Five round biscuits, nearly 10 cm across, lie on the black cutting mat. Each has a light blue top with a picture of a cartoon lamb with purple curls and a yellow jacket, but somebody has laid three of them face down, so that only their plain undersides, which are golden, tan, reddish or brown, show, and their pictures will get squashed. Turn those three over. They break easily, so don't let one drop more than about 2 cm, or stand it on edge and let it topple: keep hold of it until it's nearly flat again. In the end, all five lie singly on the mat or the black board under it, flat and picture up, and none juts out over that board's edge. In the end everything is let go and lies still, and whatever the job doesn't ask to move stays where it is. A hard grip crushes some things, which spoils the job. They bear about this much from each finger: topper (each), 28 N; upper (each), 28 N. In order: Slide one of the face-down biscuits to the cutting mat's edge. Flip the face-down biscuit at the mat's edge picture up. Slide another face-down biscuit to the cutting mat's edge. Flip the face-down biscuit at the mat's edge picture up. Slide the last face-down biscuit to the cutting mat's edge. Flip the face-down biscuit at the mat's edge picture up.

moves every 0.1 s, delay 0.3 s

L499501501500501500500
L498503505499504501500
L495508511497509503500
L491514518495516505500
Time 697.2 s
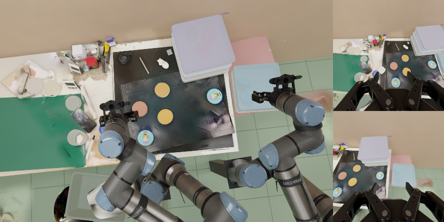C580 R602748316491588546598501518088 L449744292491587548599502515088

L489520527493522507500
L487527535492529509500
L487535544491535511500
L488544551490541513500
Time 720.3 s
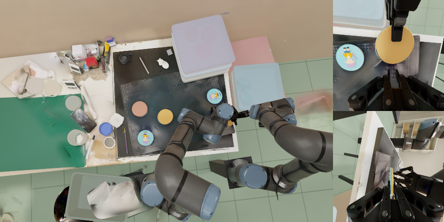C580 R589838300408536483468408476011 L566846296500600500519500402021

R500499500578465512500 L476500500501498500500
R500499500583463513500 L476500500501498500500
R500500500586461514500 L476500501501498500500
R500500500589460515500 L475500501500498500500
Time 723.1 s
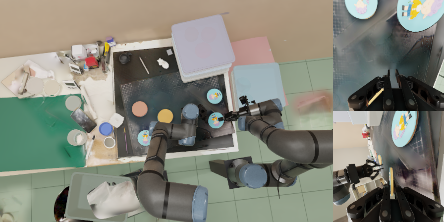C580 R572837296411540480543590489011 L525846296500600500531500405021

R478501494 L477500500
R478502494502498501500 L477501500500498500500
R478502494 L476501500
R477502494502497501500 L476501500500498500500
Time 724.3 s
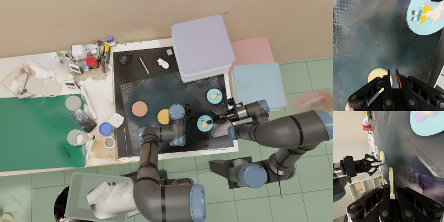C580 R556838292411540477542591496011 L509846296500600500536500407021

R478501494501497501500 L477500500
R478501494501498501500 L477500500500498500500
R477502494502498501500 L476501500500497500500
R477502493502498500500 L476501500
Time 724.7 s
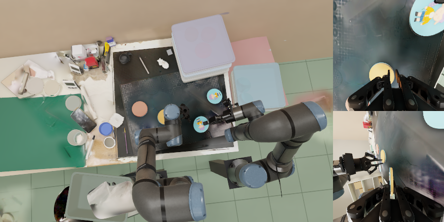C580 R550838290412540475542591499011 L503846295500600500538500407021

R477502493502497500500 L475501500
R479502494502497500500 L478500500
R479502494502497500500 L477500500500498500500
R478502494502497501500 L477500500
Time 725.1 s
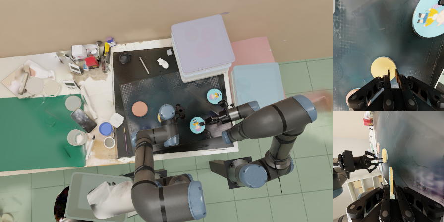C580 R545839289412540474541591501011 L497846295500600500540500408021

R477502494502498501500 L476500500500498500500
R476502494502498501500 L476501500
R476503494502498501500 L475501500500498500500
R479502495502498500500 L478501500
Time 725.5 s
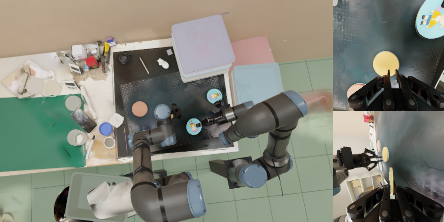C580 R540839287413540473541591503011 L492846295500600500541500409021

R479502495502497500500 L481500500
R478502495502497500500 L484500501500498500500
R478502495502497501500 L486500501
R478503495502498501500 L488501500
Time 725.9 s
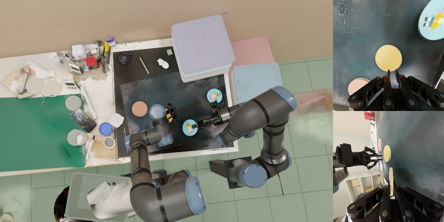C580 R534839285413540472540591506011 L486846295500600500543500409021

R479503495 L489501500
R481502495502498500500 L490501500
R483502496 L491501500
R485502496 L494500500
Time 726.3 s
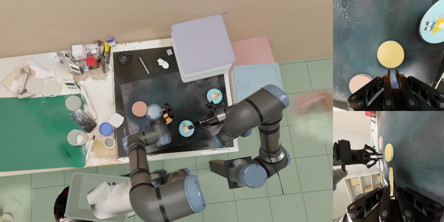C580 R530840284413540471540591508011 L483846295500600500544500410021

R486502496501498500500 L496500500
R487502497 L497500500
R488502497
R489501497501499501500
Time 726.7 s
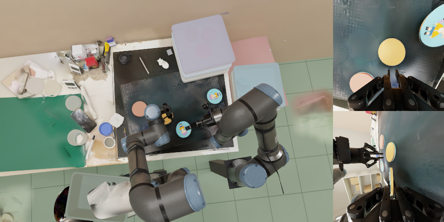C580 R525840283414541470539591510011 L481846295500600500544500410021

R490501498
R491501498
R492501498501499500500
R493501498
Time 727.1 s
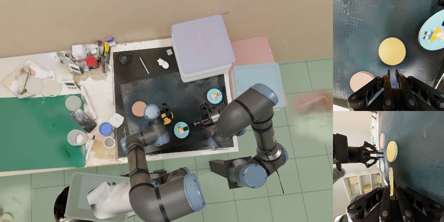C580 R522840282414541470539591511011 L480846295500600500544500410021

R493501498
R494501499
R494501499
R495501499500499500500
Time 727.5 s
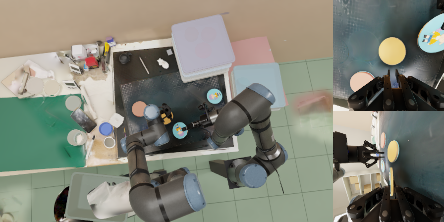C580 R520840282414540469539591512011 L480846295500600500544500410021

R495501499
R496501499
R496502499
R496502499501499500500
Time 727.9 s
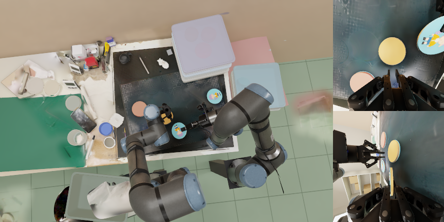C580 R519840281414541469539591512011 L480846295500600500544500410021

R496502499
R496501499
R496501499
R496501499
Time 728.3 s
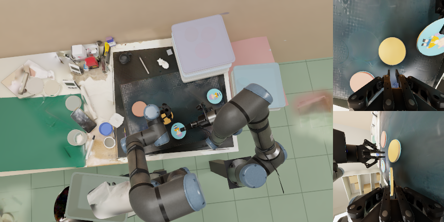C580 R518841281414541469539591513011 L480846295500600500544500410021

R496501499
R497501499
R498501500
hold
